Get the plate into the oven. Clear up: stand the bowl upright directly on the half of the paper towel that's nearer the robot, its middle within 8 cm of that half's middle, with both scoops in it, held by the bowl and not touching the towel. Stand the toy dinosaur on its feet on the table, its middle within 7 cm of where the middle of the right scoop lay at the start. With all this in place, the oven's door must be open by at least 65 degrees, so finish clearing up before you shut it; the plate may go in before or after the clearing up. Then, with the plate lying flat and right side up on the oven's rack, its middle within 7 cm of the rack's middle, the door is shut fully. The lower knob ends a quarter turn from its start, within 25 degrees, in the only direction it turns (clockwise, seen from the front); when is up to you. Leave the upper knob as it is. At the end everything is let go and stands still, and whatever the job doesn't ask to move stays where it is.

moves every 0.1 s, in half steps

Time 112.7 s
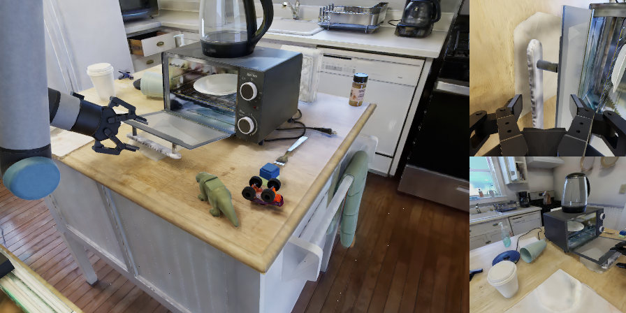C533 R440589418567559545537421549060

R528524522
R523506519499498502500
R516490516
R512474515501496504500
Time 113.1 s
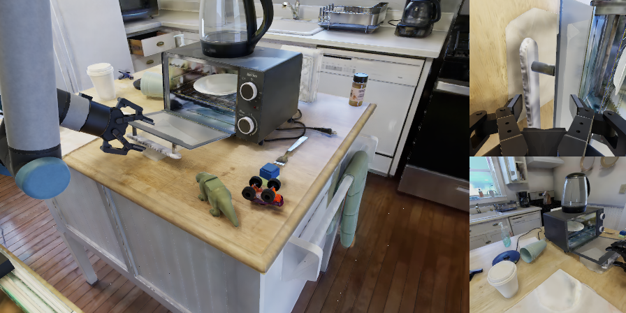C533 R443590420567560545537421549060

R510464514
R510458514
R510454514501496503500
R510452514501496503500
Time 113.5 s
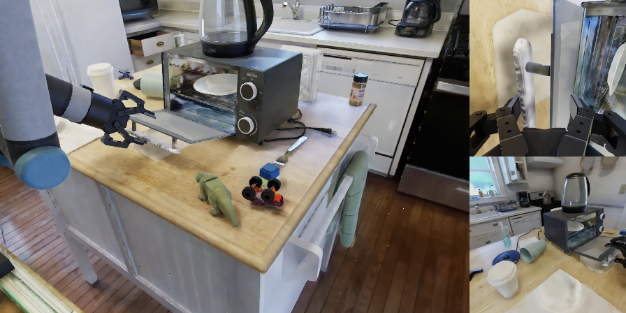C533 R444586422565561546538422550060

R511454512
R512454515501496503500
R514454515501496503500
R515454518501494504500
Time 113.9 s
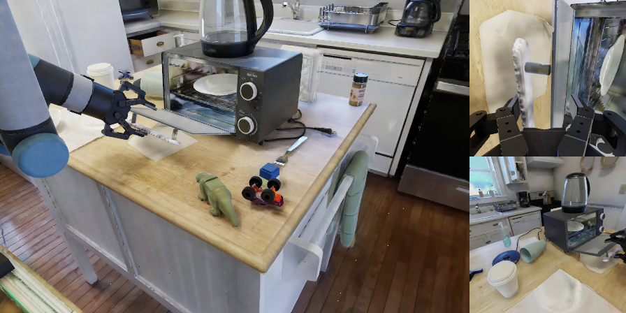C533 R445581423563562547538422550060

R514452520501494504500
R514452520501494504500
R516452520501496504500
R516452520
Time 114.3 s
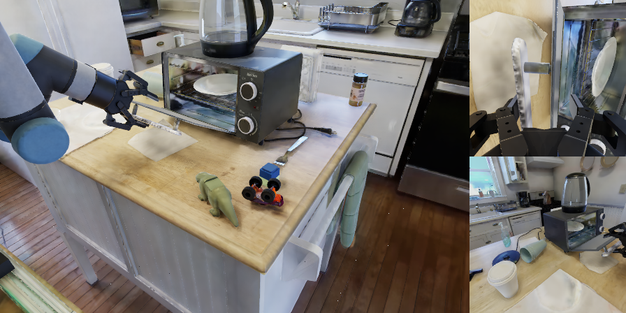C533 R447576425561563548539423551060

R513460517501496503500
R514460520
R514462522501496503500
R516460522501496503500
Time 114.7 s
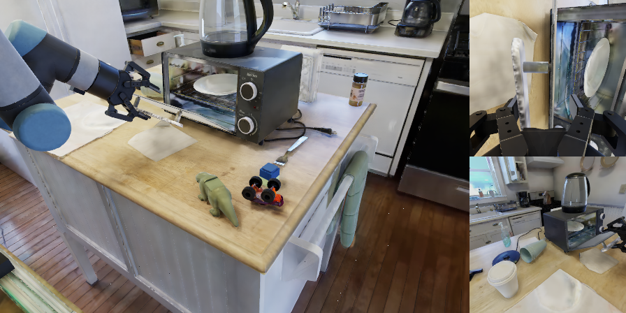C533 R449571427560564549539424552060

R517458525501496504500
R519458526501494504500
R519456526501494504500
R517460525501494504500
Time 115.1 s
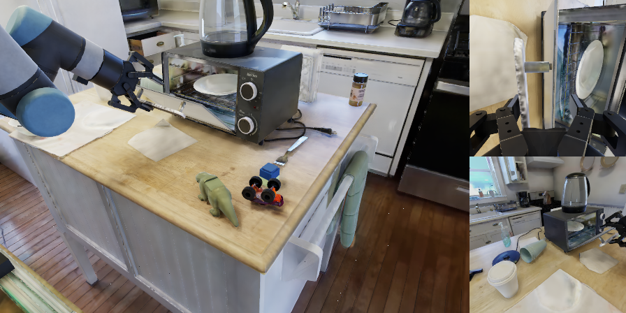C533 R451567430557565550540425553060

R519460526501496504500
R520462528501496504500
R521464531502496505500
R522464533503496503500
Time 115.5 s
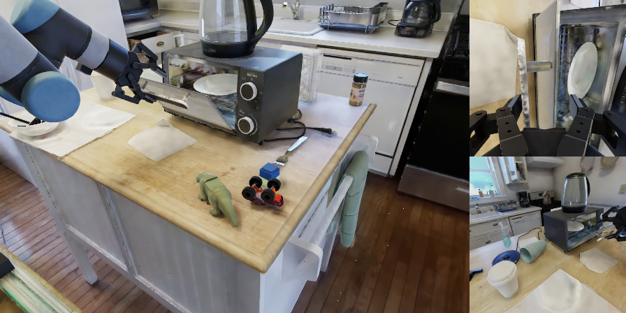C533 R453563433555566551540426553060

R524464534503496503500
R524464534501494503500
R523466531501496504500
R523470531501496504500
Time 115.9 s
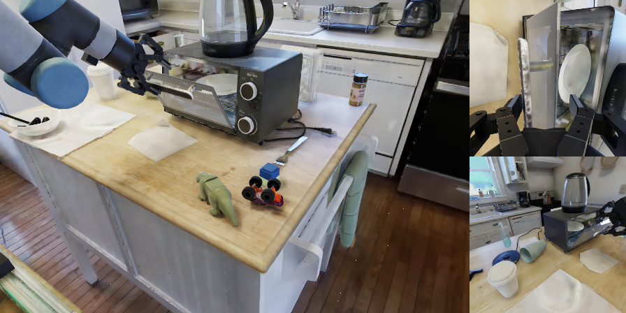C533 R455559437553567552541426554060

R524472534501496504500
R526474536501496504500
R527474537501494504500
R527476539501494504500
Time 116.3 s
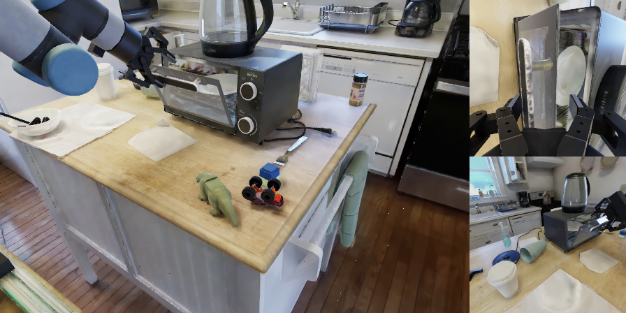C533 R458556441551568553541427554060

R527476539501494504500
R526480536501496504500
R527482537
R527486539501496504500
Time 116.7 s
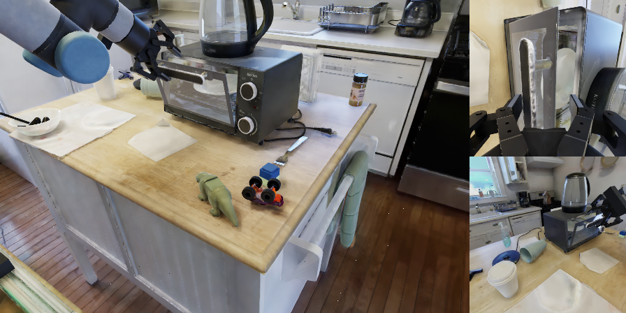C533 R461553445548569554541428555060

R529488540501496504500
R528490541501496504500
R528490541501496504500
R530492542501496504500
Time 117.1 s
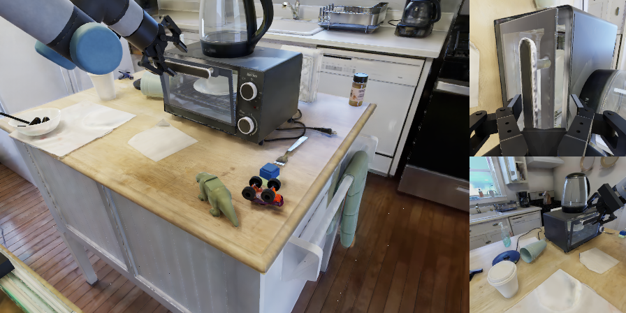C533 R465552449546569555542428555060

R527492539501496504500
R527494539501496504500
R525496538501496504500
R519498530501496504500
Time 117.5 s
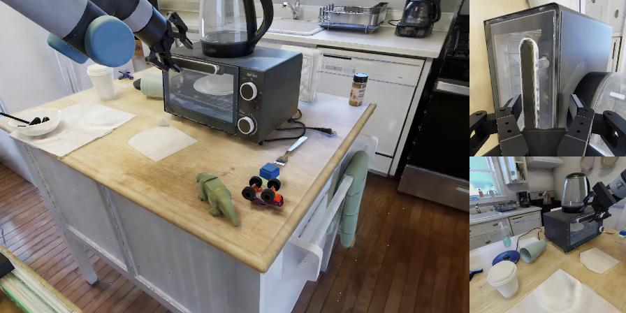C533 R468551454544570556542429556060

R514500522
R502498507
R494494494
R489490488
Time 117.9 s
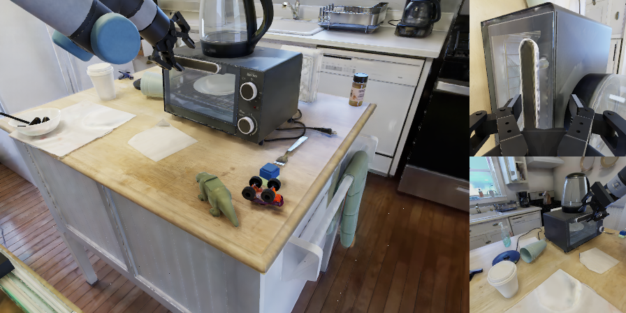C533 R469551455543571556543429556060

R485486482
R484486480
R484488480
R487490483
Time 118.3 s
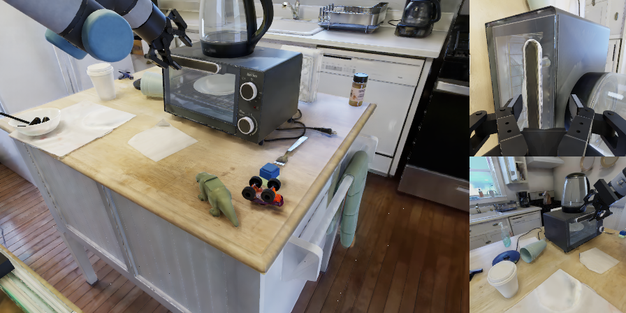C533 R467549452543571556543429556060

R486492485
R488492485
R487492487
R489492488
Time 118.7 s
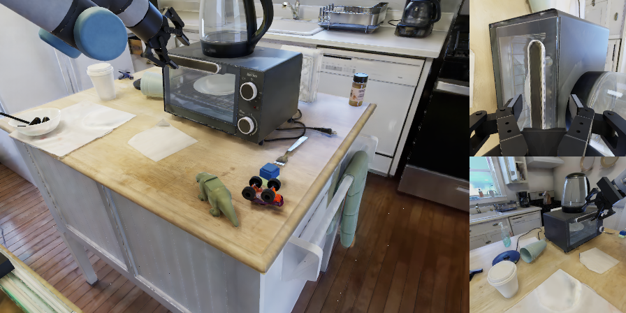C533 R466548451543571556543429556060

R489494488
R491494489
R491496490
R493496491
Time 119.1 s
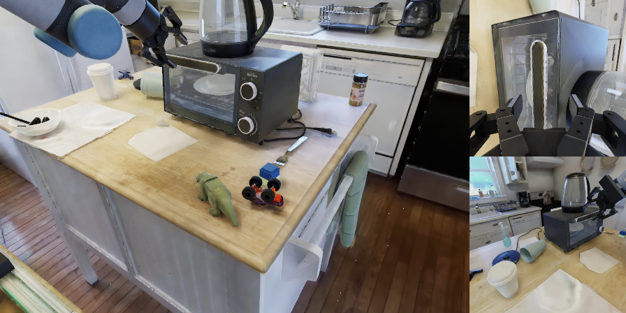C533 R465547449543571556543429556060

R493496491
R494496494
R494498494
R494498494
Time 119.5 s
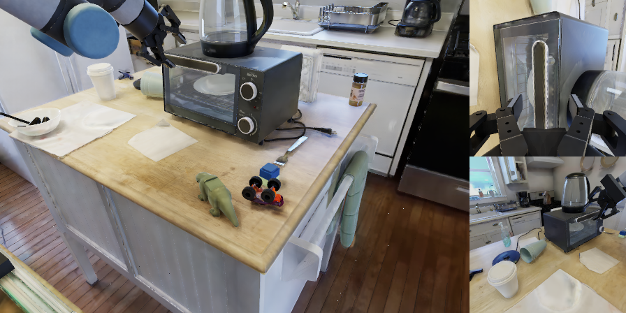C533 R464546448543571556543429556060

R494498494
R494498494
R494498494
R494498494
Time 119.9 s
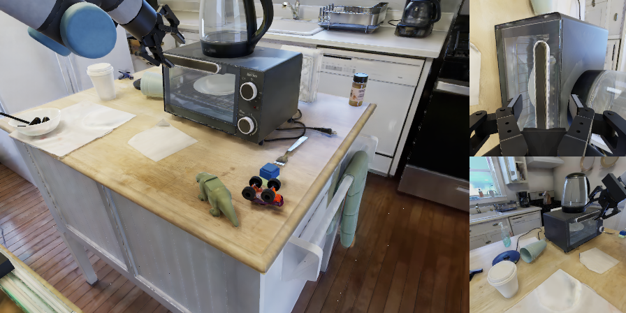C533 R464546448543571556543429556060

R494498494
R494496494
R494498494
R495498496
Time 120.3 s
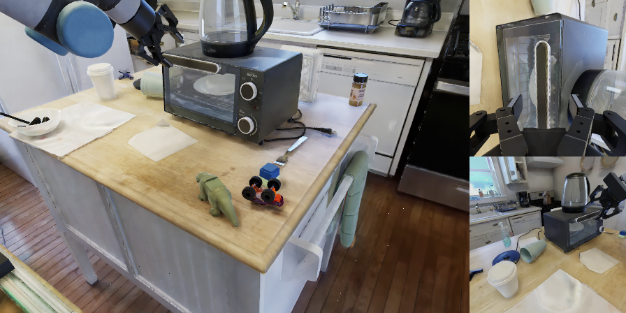C533 R463546447543571556543429556060

R497500497
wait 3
R508502496504504501500
R534508486511516504500
R571516467523534508500
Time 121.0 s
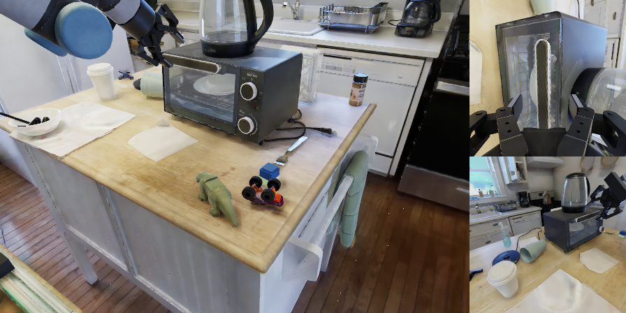C533 R464546446544570557544428554060

R610526445536552512500
R640534419549566517500
R657538396559576518500
R656538378566580518500
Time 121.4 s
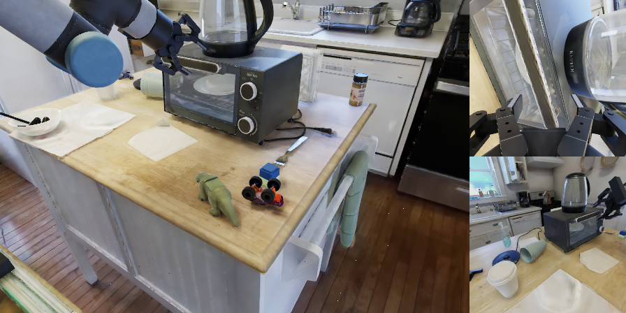C533 R479549437554562556559424527060

R644534372564576516500
R620530379559566514500
R589522402545550511500
R557516433532532507500
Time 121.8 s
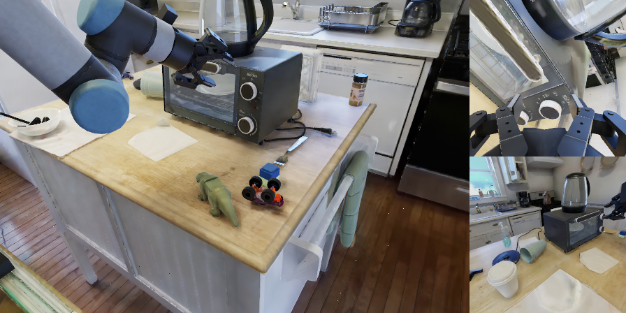C533 R493552425566553554566425494060

R533510461518518504500
R515508480509510503500
R507506492504504501500
R503504497
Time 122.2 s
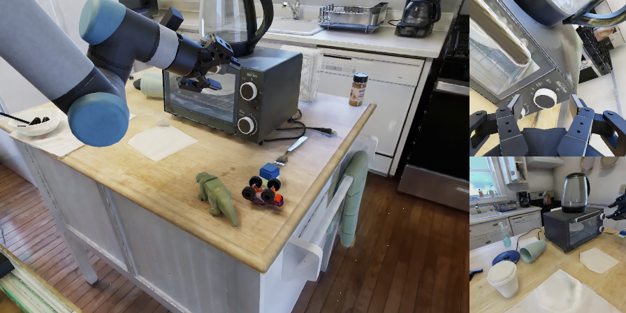C533 R497553420569550552566427483060

R503504499
hold
hold
hold
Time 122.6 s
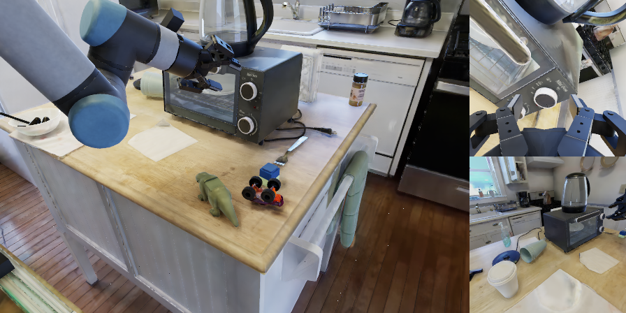C533 R497553419569550552566427483060

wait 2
R503508499502502501500
R510530495504504501500
R517562487508508501500
R522598478514514503500
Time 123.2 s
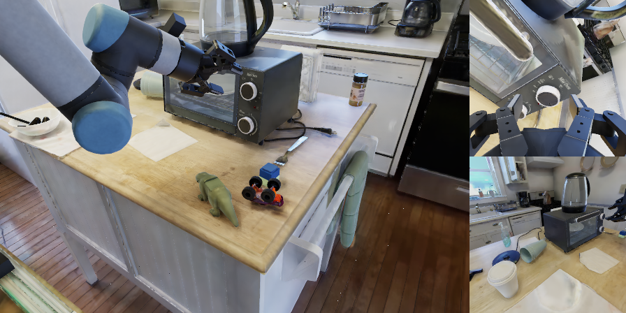C533 R498556419569550552566428481060

R520626467518516502500
R514644460520518503500
R503644454520518503500
R494630456518518502500
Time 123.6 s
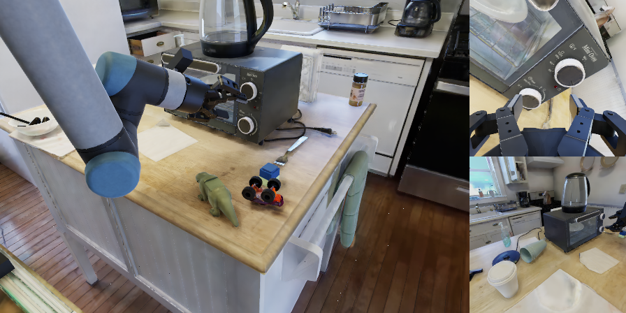C533 R501573415573547551565430470060

R489602464514514503500
R490568475510510501500
R493540485506506502500
R496520492
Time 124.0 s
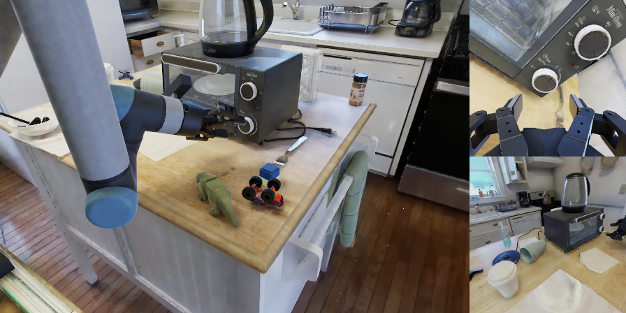C533 R500583411575545549564432464060

R498510495
R499504497
hold
hold
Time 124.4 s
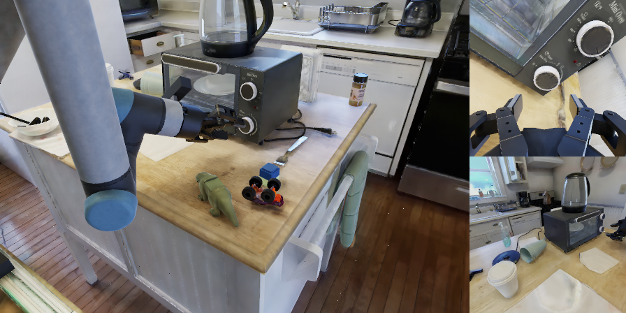C533 R499583411575545549564433463060

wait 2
R507502509
R514502520
R522504529
R526504536
R529506540
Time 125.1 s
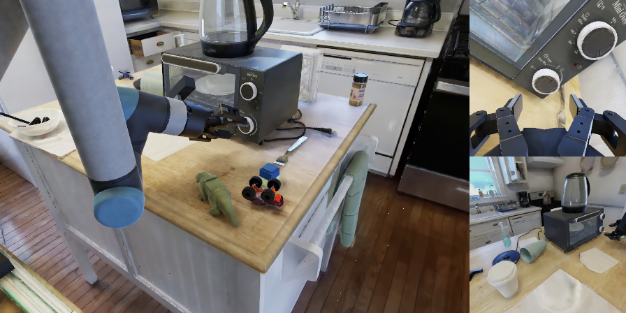C533 R501584413575545549564433463060

R530506542
R529506540
R521504531
R514502522
